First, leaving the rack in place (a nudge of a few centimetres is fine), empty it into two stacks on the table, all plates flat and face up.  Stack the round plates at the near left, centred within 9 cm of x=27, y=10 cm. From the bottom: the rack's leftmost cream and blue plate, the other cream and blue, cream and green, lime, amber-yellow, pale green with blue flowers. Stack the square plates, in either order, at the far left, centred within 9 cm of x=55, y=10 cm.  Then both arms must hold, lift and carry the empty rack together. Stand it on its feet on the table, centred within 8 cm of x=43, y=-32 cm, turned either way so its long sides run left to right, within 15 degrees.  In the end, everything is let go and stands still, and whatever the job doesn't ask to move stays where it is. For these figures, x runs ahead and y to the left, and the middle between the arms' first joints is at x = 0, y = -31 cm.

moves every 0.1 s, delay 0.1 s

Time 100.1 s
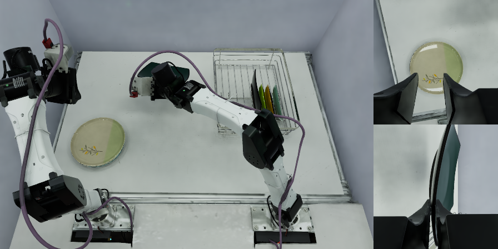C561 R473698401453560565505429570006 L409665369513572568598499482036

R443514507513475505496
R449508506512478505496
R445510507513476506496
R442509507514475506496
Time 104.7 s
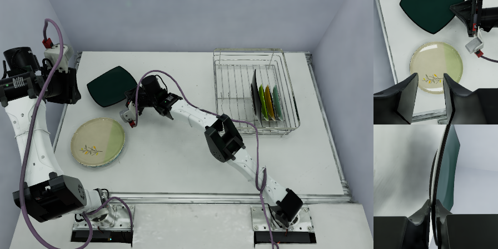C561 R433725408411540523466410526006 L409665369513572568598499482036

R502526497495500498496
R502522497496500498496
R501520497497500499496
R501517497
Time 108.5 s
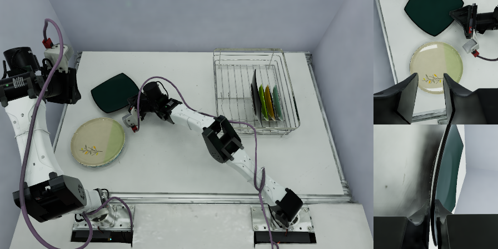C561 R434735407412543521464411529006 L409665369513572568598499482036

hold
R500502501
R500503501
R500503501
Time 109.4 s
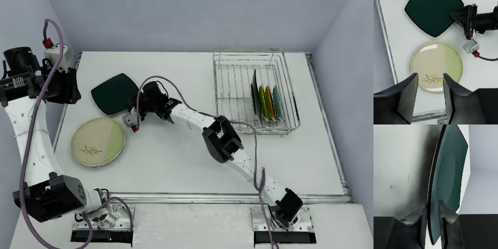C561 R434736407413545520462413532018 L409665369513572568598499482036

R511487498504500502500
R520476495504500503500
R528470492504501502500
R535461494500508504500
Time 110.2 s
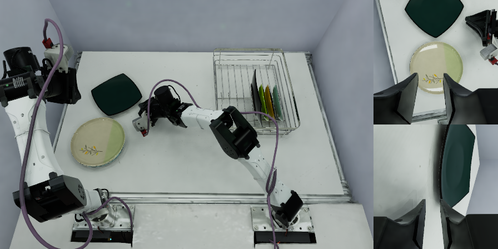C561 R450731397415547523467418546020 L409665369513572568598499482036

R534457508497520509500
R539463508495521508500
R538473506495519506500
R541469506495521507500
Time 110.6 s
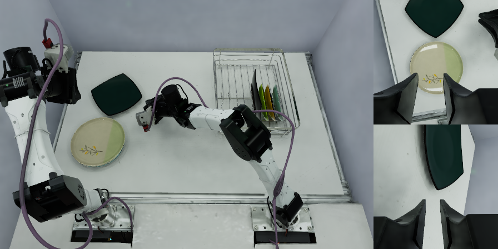C561 R459724395417546532479421558020 L409665369513572568598499482036

R542465506495522508500
R539471504496519506500
R542469505495520507500
R545469506494521507500
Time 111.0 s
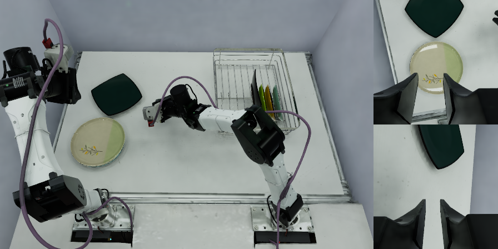C561 R468717394420545541492425566020 L409665369513572568598499482036

R541477504495519505500
R544477503494520505500
R546479501492521505500
R542486500493519503500
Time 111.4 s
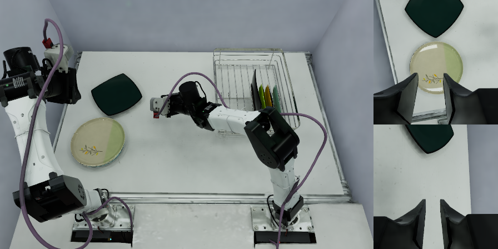C561 R478711393425544549507431572020 L409665369513572568598499482036

R546486500492520503505
R549485500491522504505
R544491498491519502500
R548489498490520503500
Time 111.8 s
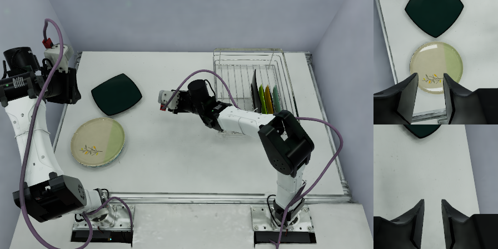C561 R488706392431546556522439576024 L409665369513572568598499482036

R549488497490521503500
R544495496491518501500
R548493496490519501500
R550492495489520502500
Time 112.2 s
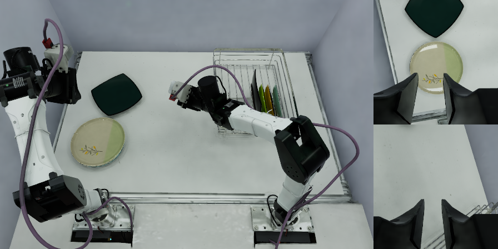C561 R496701392436548561534447578024 L409665369513572568598499482036

R544497495490518501500
R548495494490520501500
R549495492489520501500
R544499492490518500500
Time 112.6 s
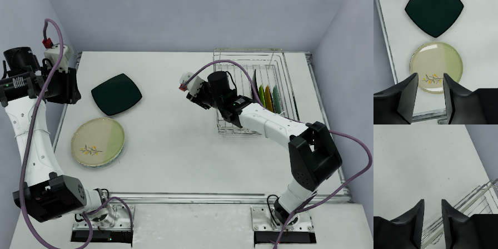C561 R507697390444552565549458576024 L409665369513572568598499482036

R548496493489519501500
R550494492489520501500
R544497493490517500500
R547491494490519501500
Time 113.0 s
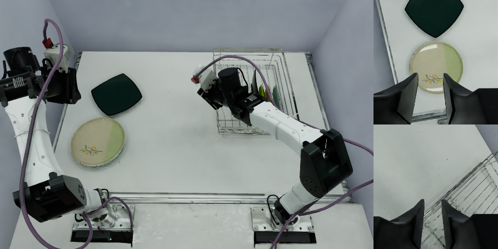C561 R517695389451557566561468573024 L409665369513572568598499482036

R547486494490520502500
R540486496493517502500
R544482496493518502500
R546482494491519502500
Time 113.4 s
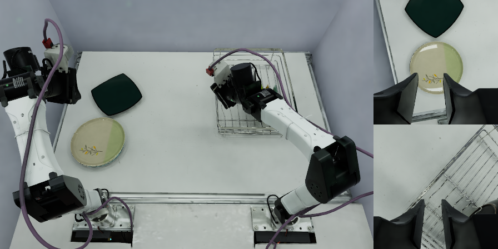C561 R527692387460563566572478565024 L409665369513572568598499482036

R539486496492516501500
R542485495491518502500
R544487492490519502500
R536490492492515501500
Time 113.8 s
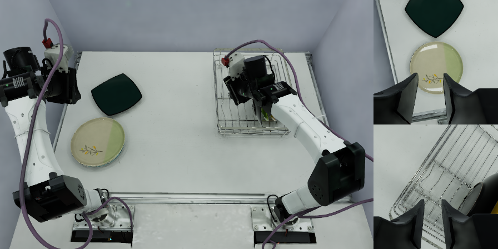C561 R539688386469569565584488553024 L409665369513572568598499482036

R537489493491516502500
R533491492491515502500
R531492494491514502500
R529496495491514501500
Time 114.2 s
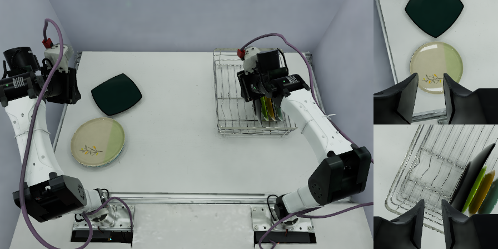C561 R547684386475573564591495542024 L409665369513572568598499482036

R524501495491513501500
R521505496490511500500
R519507498491510500500
R516508499493508499500
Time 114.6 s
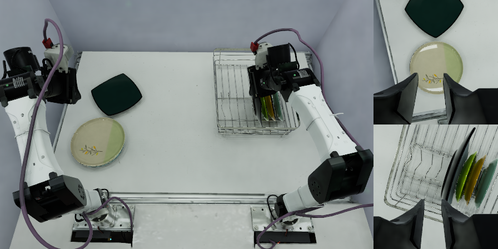C561 R553681385479576561595501531024 L409665369513572568598499482036

R514509500493508499500
R513509501492509500500
R515508503492511500500
R516510503491512500500
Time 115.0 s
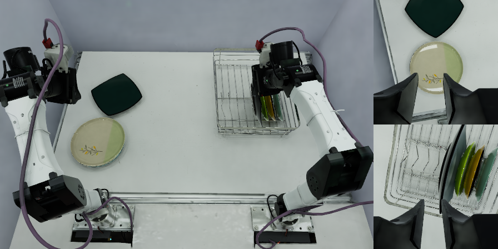C561 R556682385482580558597506523024 L409665369513572568598499482036

R514509501493509499500
R511507500495506498500
R509506500497503497500
R508505501498502496500
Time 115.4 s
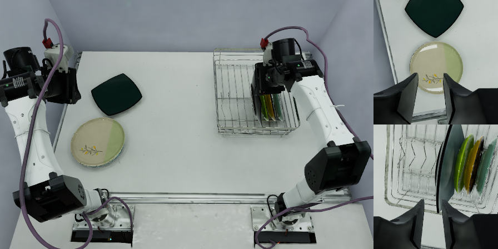C561 R558683385483582554598509516024 L409665369513572568598499482036

R508505502499502496500
R508505502499501496500
R507505502499501496500
R506504502500501497500
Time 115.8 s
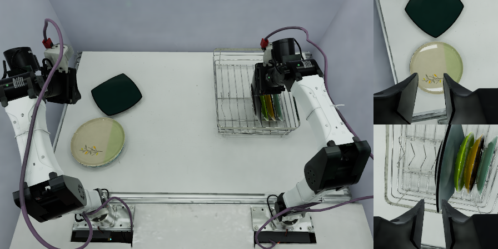C561 R558683385484583553598509515024 L409665369513572568598499482036

R505502501
R503500501
hold
hold
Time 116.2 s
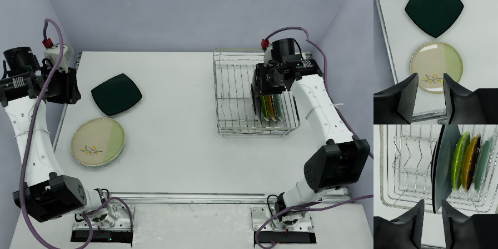C561 R559684385487584553599507513024 L409665369513572568598499482036

hold
hold
R498506506499500500500
R496511511497500499500
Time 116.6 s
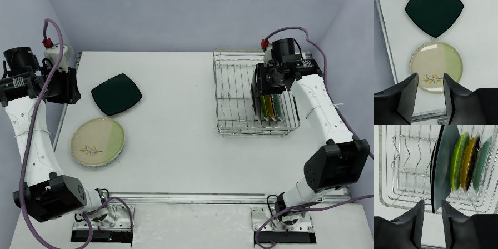C561 R559684385487584553599507514024 L409665369513572568598499482036

R495517515
R495518516
R494513514
R494505510
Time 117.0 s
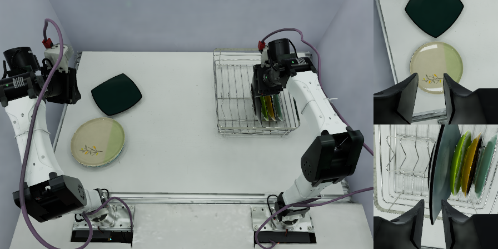C561 R559690389488586550599506513024 L409665369513572568598499482036

R494506509
R494509508
R495512507
R495514507
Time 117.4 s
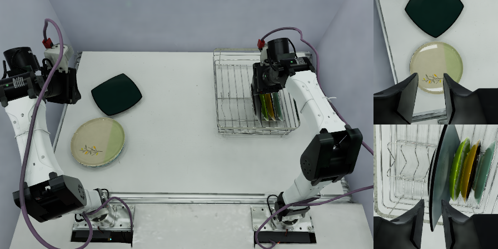C561 R559690391488585552599506513024 L409665369513572568598499482036

R495515506
R494515504
R495513502
R495511500
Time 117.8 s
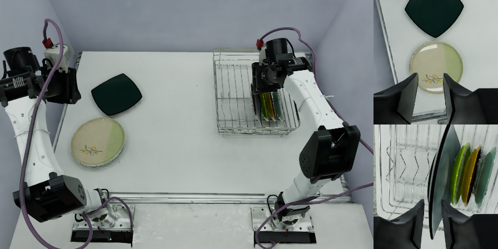C561 R559692393488584552599506513024 L409665369513572568598499482036

R496509500
R495509499
R496509499
R497508499
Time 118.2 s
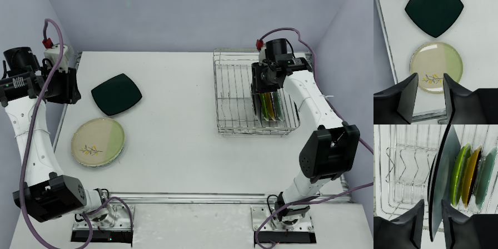C561 R559693393488585552599506513024 L409665369513572568598499482036

R498506499
R498502500
R498500500
R498499500
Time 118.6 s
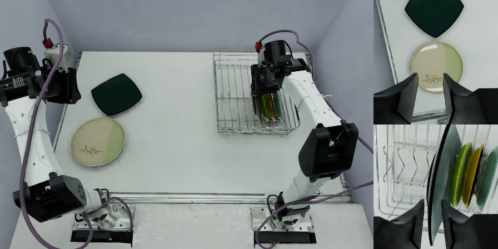C561 R559694393488585551599506513024 L409665369513572568598499482036

hold
hold
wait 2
R498499500500501501495
R496499500500501500495
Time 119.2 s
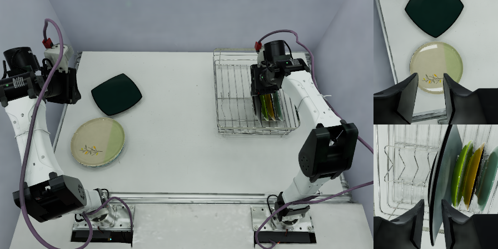C561 R558694393488585551599506513024 L409665369513572568598499482036

R496499499500500500477
R497499500500500500480
R500499500500500500489
hold
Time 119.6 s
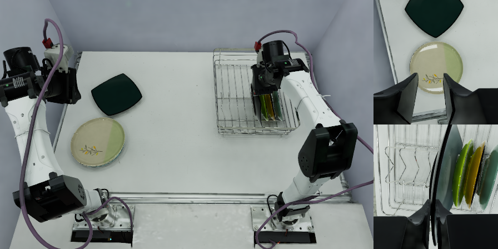C561 R558694393489585551599506510006 L409665369513572568598499482036

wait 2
R502493501501498502496
R504488502501498504496
R502481502501498504496
R498473502501497503496
R496466502501497503496
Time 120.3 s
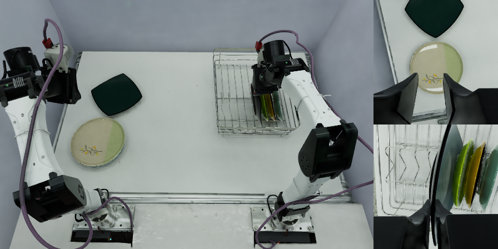C561 R558694393488586550599507510006 L409665369513572568598499482036

R494459503503497502496
R486452502505498500496
R480447501506498498496
R468444498507498493496
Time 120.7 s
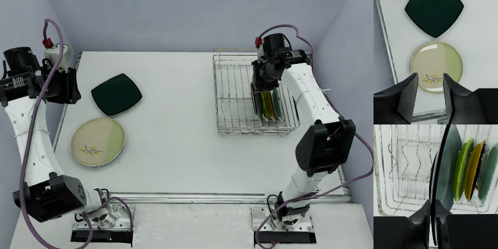C561 R556689392489589545599507510006 L409665369513572568598499482036

R458442495508498490496
R468446496510497492496
R484452498512499495496
R507464502511503497496
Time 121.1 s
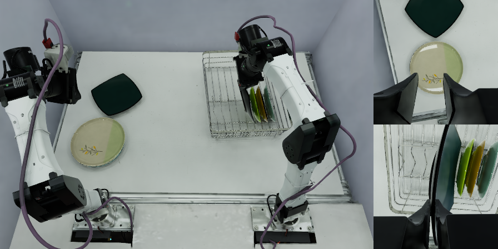C561 R542682390492590544599501517006 L409665369513572568598499482036

R517474503508505498496
R516475503508505499496
R513474504509504500496
R510474505509503500496
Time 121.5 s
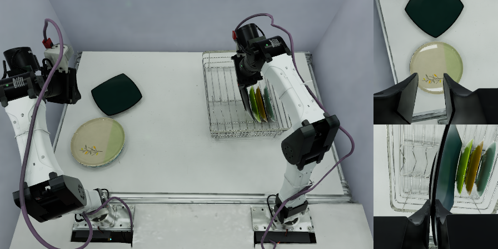C561 R542681390494590544599499516006 L409665369513572568598499482036

R508475504509502500496
R508476503508502499496
R508482502506501499496
R506490503504501498496
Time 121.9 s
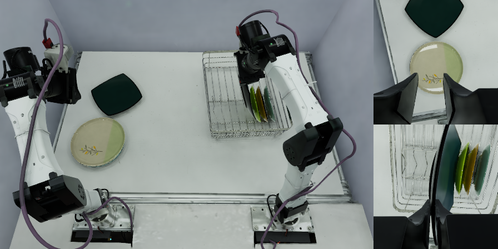C561 R544676390494587549599499514006 L409665369513572568598499482036

R501501502
R495509501498498500496
R494510500497498500496
R494510500497498500496
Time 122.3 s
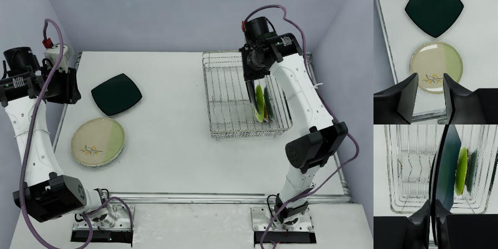C561 R546672391496585553599497511006 L409665369513572568598499482036

R489500498498493499496
R486490495499489498496
R477486494501483495496
R468486494502478493496
R458494496502475491496
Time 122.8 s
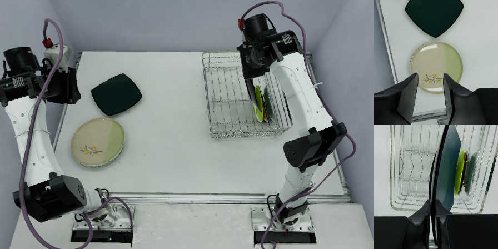C561 R544668390494584555598494520006 L409665369513572568598499482036

R454502498502474489496
R452509502503475487496
R452511504504476486496
R466508505504484490496
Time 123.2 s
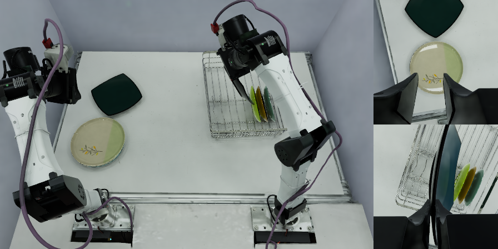C561 R528667388487583555586482547006 L409665369513572568598499482036

R466507508506485491496
R465507509507484491496
R470505512507488493496
R463507515509486493496
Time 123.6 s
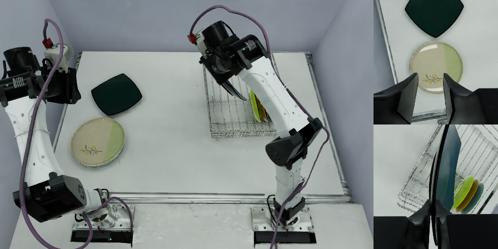C561 R521669387486582555577474559006 L409665369513572568598499482036

R455509515511483494496
R463506514510486495496
R458509515511484495496
R456515517511483494496
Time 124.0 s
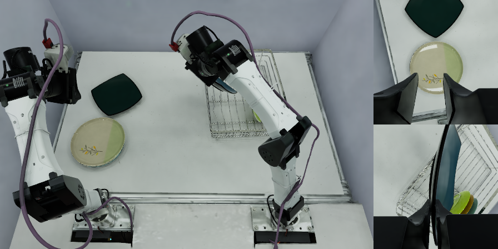C561 R509670388481579559563464569006 L409665369513572568598499482036

R464517516510487494496
R460520516511485494496
R455520516512483495496
R463515516511486497496
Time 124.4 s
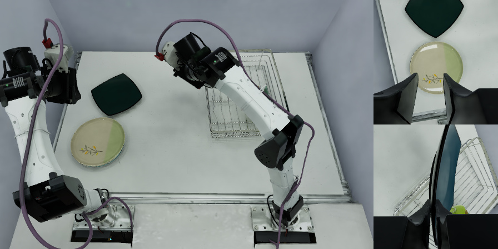C561 R502674389478577560551457574006 L409665369513572568598499482036

R457514518513484498496
R454516519515482498496
R461514517513485499496
R455517517514483500496
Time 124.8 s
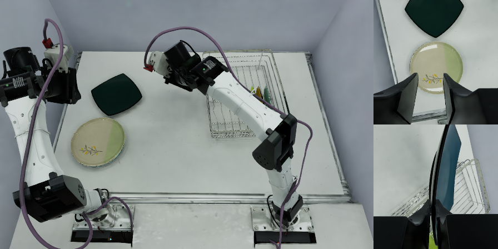C561 R493680392471572563534447577006 L409665369513572568598499482036

R451516517514481501496
R457511516513484502496
R451513515514482503496
R447515514514479504496
